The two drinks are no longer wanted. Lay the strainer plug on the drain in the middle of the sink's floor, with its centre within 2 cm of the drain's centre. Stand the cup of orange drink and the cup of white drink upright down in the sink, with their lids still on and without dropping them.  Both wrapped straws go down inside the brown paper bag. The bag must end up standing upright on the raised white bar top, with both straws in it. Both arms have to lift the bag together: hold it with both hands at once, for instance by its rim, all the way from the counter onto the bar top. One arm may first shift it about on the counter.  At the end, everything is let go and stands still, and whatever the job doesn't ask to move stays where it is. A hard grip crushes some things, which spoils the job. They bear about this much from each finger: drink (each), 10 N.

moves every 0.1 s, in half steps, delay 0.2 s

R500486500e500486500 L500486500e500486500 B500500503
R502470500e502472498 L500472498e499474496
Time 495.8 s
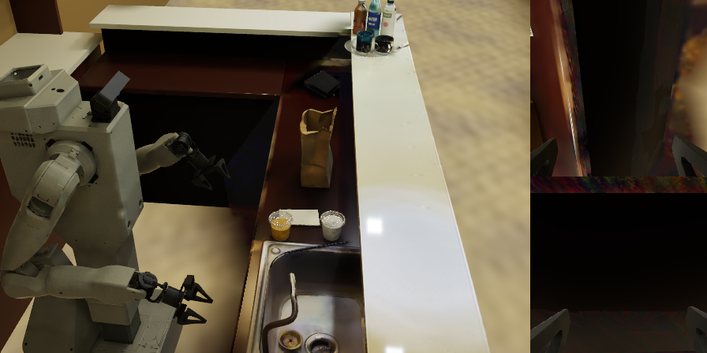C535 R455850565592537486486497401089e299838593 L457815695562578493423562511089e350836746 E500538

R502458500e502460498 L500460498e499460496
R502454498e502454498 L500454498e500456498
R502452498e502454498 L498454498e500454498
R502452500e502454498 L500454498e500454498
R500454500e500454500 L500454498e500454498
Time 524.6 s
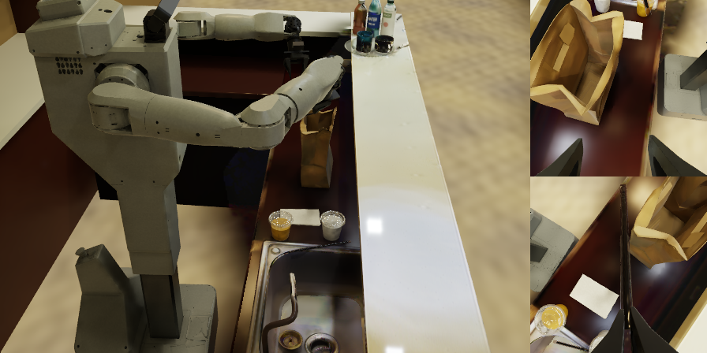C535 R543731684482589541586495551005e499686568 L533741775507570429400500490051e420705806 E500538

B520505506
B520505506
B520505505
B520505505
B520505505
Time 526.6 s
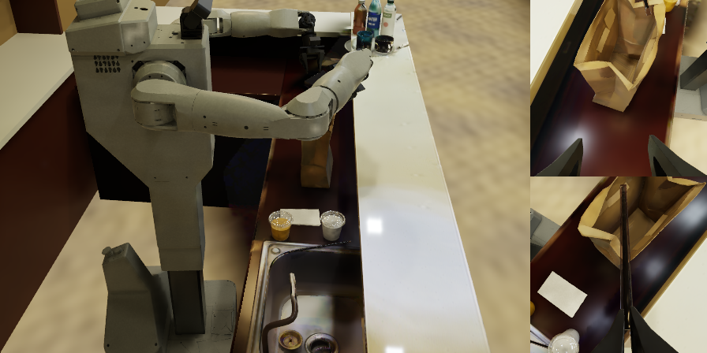C535 R566731698479589540583495556005e529686580 L550741788511570430401500484051e436705812 E500538

B520505505
B520505506
B520505506
B520505506
B520505506
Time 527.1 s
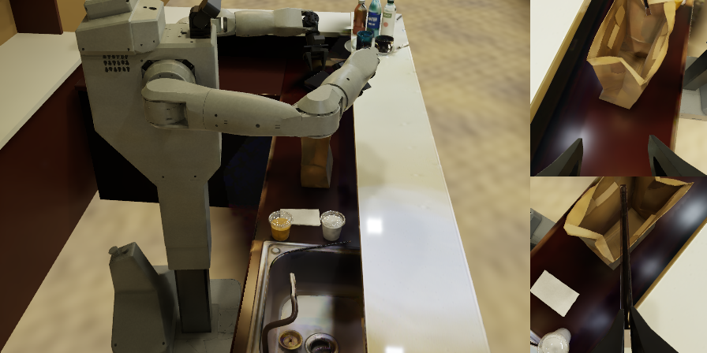C535 R571731701479589539582495557005e535686582 L554741791512570430401500483051e440705814 E500538

B520505505
B520505505
B515504504
B510503502
B505501501
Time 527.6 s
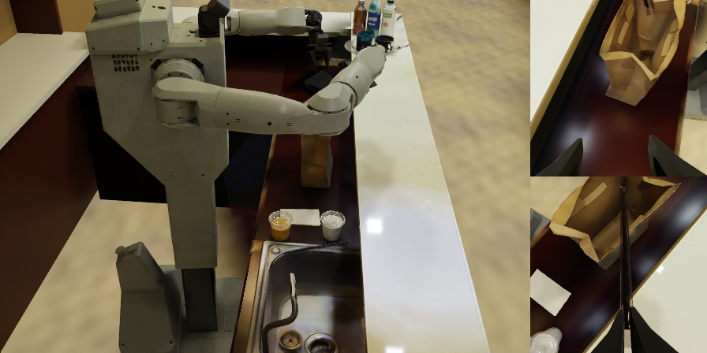C535 R576731705478589539581495558005e542686586 L558741794513570430402500482051e443705816 E500538

hold
hold
hold
E471598
E471598
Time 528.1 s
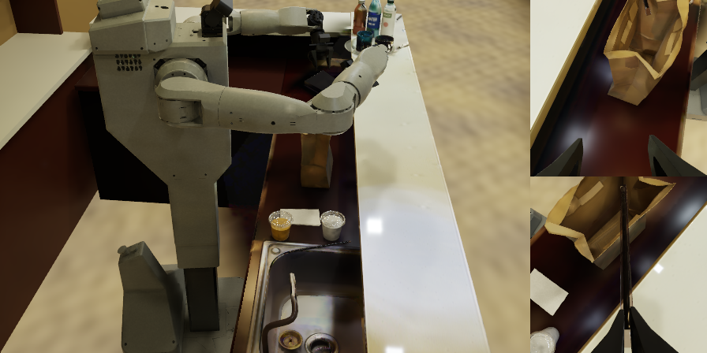C535 R578731706478589539581495558005e544686586 L559741795513570430402500482051e445705816 E499542

E484559
E500508
hold
hold
R487518515492500490500
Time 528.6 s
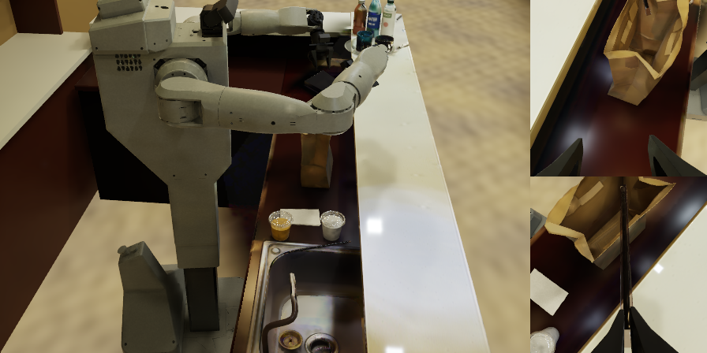C535 R578731706478589539581495558005e544686588 L559741795513570430402500482051e445705816 E494557

R473538531485502483500
R462544542483500481500
R452538552483498483500
R460540550481500481500e506510558
R466532543483500481500e504514556
R460532548483500483500
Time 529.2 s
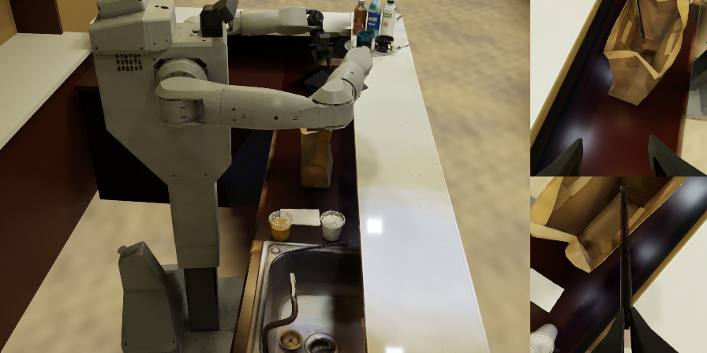C535 R572743713494597525582491557005e545686596 L559741795513570430402500482051e445705816 E494557

R456540550481502483500
R462534546483500485500
R460528552485498485500e497508570
R464528551483502481500e495508576
R468528545487502484500
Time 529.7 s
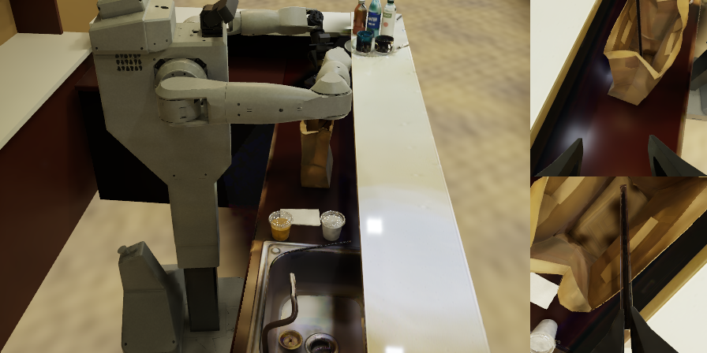C535 R563752723505599512581488558005e546687609 L559741795513570430402500482051e445705816 E494557

R464540543488500488500
R469552537486502489500
R481540527490502490500e490488554
R487538521494500494500e492468546
R491530516e493470536 L500492500e504502500
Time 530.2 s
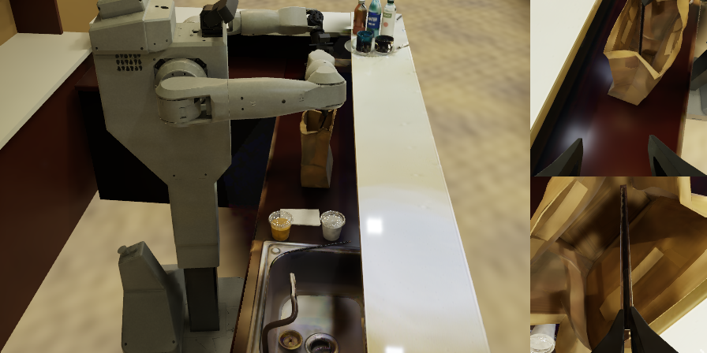C535 R556762732518598500581485557005e544688625 L559741795513570430402500482051e445705816 E494557

R503524514498502494500 L500496500e502510500
R502514508 L498506498
R500512506 L498512496
R498516504
R502520502 L502492502
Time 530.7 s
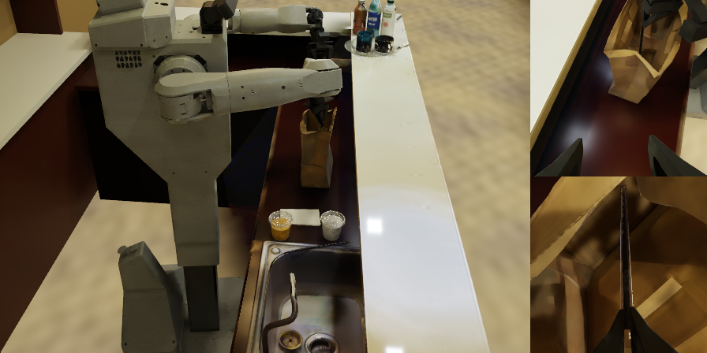C535 R554771734521598497580485558005e542684633 L558741795513571431402500482051e444704816 E494557

R498520502 L500492502
R498516502
R502514502498500498500
R502512502
R498514502 L500496500
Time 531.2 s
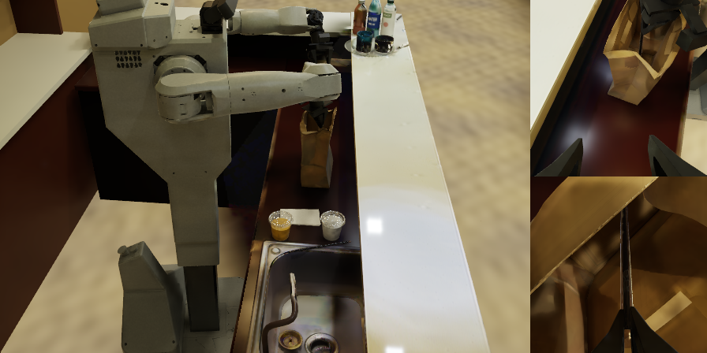C535 R554775735521598497580485558005e542688634 L559740795513571430402500482051e445704816 E494557

R496508502
hold
hold
hold
hold
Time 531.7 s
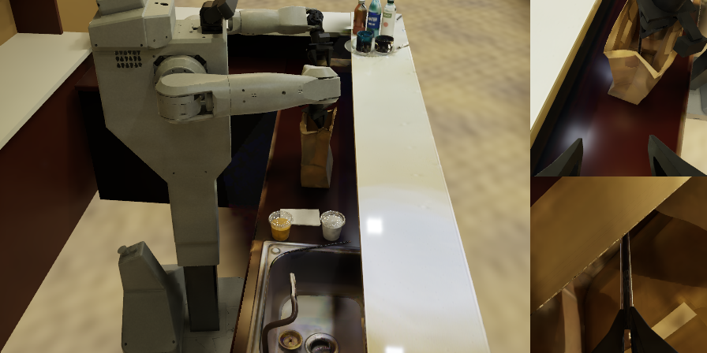C535 R554778735521598497580484558005e541690634 L559740795513571431402500481051e444704816 E494557

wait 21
R500496500500500500518
R500496500500500500518
R500496500500500500512
hold
hold
hold
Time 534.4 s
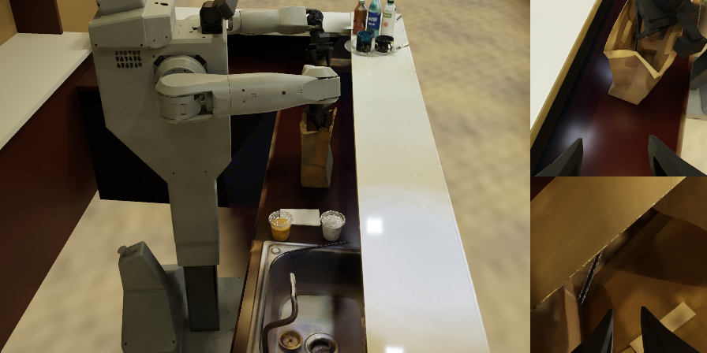C535 R555778735522598497580484558021e541690634 L559740795513571431402500481051e444704816 E494557

hold
R500454500508498506500
R498410502516496511500
R502384490525498517500
R515378477527502515500e518490405
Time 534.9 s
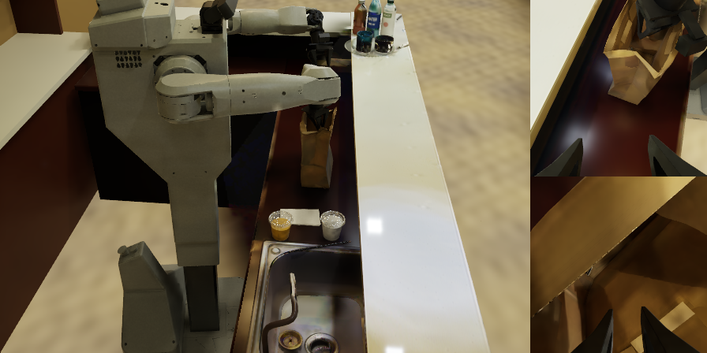C535 R553775736519598500580485558021e542690632 L559740796513571431402500481051e444704816 E494557

R510428446525506513500e514526387
R501476424520510511500 L502496500
R484512409517512513500
R483512411519514515500e489564374 L500496500
R491504414520514511500e481562375
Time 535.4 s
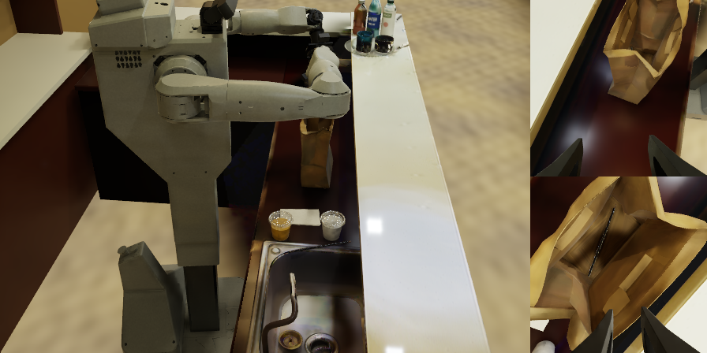C535 R554753729509598520583481553021e545690610 L559740796514571431402500481051e444704816 E494557

R493502414520516511500
R494506436514512507500 L500496500
R492506436514510507500
R487504434516510509500 L500496500
R479504423518512511500
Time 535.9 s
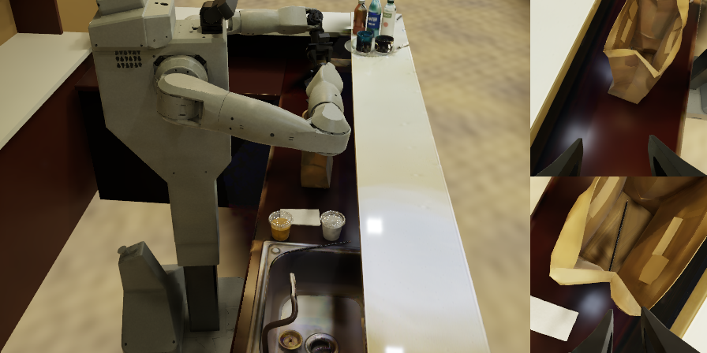C535 R552754711505594534589481540021e541703584 L559740796513571431402500481051e444704816 E494557

R495510436512512508500e469512419
R494510438512512508500e467502419
R491498436516510507500
R489488426522512507500
R498502438514510507500
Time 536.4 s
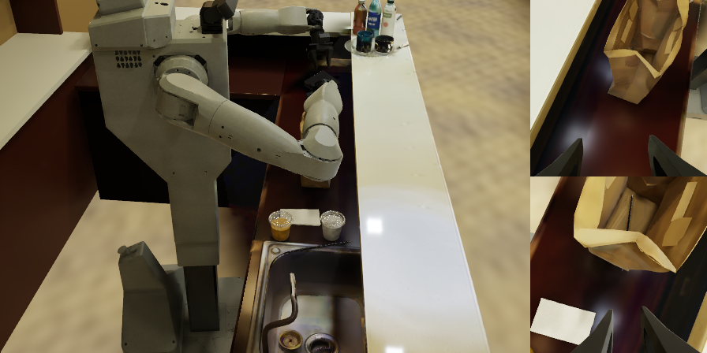C535 R549756697502589545594483530021e533710565 L559740796513571431402500481051e445704816 E494557

R492516436512510510500e455496424
R486508437516510509500e449490418
R487496422520514509500
R501494436512512506500
R496504438512512506500
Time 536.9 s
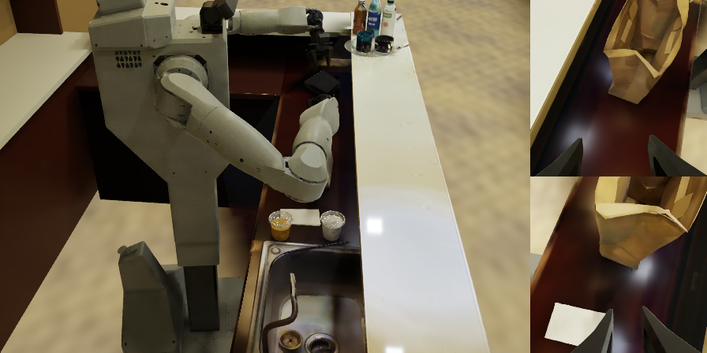C535 R547756683500581558597486519021e522712546 L559740796513571431402500481051e444704816 E494557

R486506439516512507500
R477508425518512511500e421484419
R492510436510512510500e444478440
R500502438510514506500
R496500440512514506500
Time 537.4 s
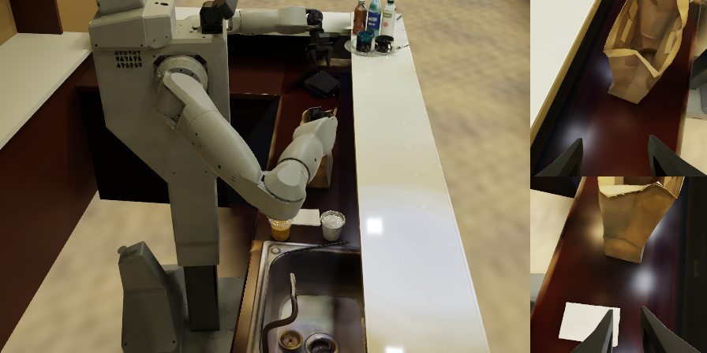C535 R545757667502573568599491508021e506712529 L559740796513571431402500481051e444704816 E494557

R487506426514516507500
R492514438508514508500
R490518440506516508506
R486516443508516508506
R481520431508518510500
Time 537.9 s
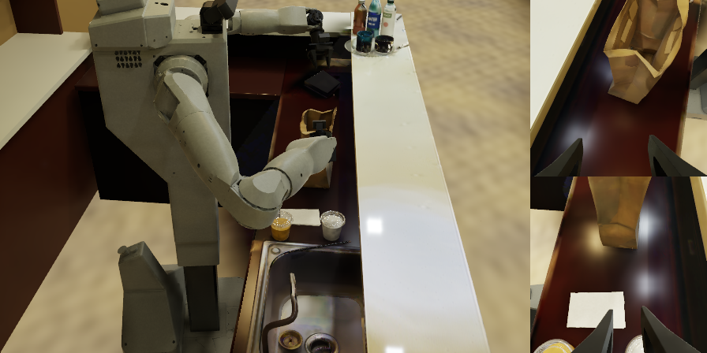C535 R545759652507567574600496494023e490708516 L559740796513571431402500482051e444704816 E494557

R490518442504516508500
R490520446502518508505
R486524447502520508505
R481530435502522510500
R486526447498516508500
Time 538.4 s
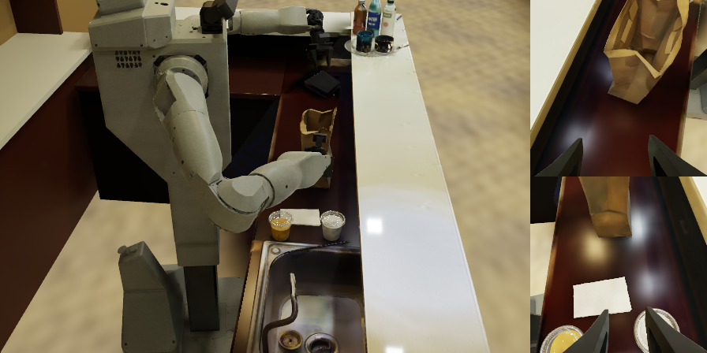C535 R543762640514564575598501481029e478705509 L559740796513571431402500481051e445704816 E494557

R488528450496518508506
R484532451496522510506
R482536445496524510500
R482542439494526512507
R482546441493528514507
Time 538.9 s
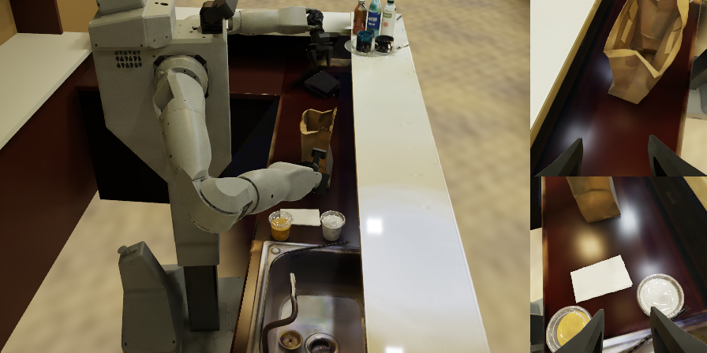C535 R540772625523568570592508462035e467700505 L559740796513571431402500481051e444704816 E494557

R482536455492522510500
R480538455492524510507
R480542451492528512506
R480538455492522512500
R482538453492522512506
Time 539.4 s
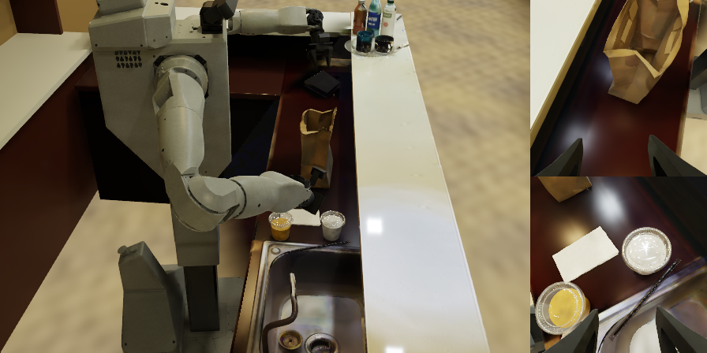C535 R537782613531574560580514442046e460697502 L559740796513571431402500481051e444704816 E494557

R486542449490526512506
R486536457492522510500
R484538453490524512507
R482544447490528512506
R484536455492522510500
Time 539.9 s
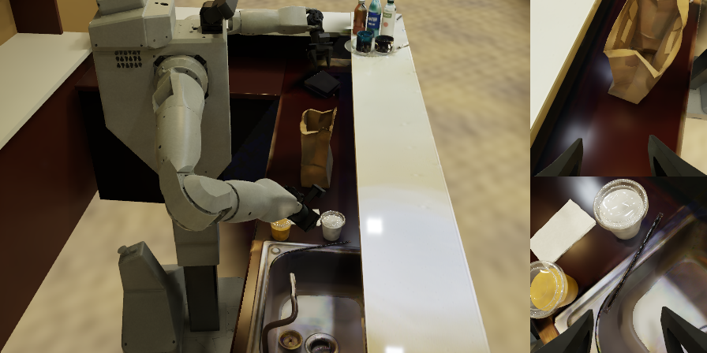C535 R534791604534580550568516428053e457696501 L559740796513571431402500481051e444704816 E494557

R482540453492522512506
R486540449490528512506
R488536454490524510500
R486536455492522510507
R484542451492526512507
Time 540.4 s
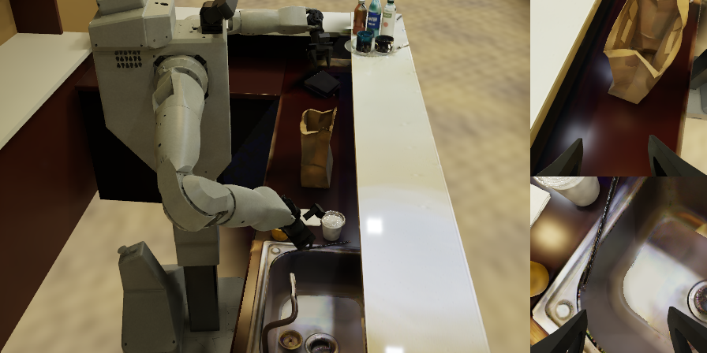C535 R531801592534587536549516414062e455696501 L559740796513571431402500481051e444704816 E494557

R486538455492522508500
R484540455490522510506
R484542451490526512506
R486538459492524510500
R486540455492524508507
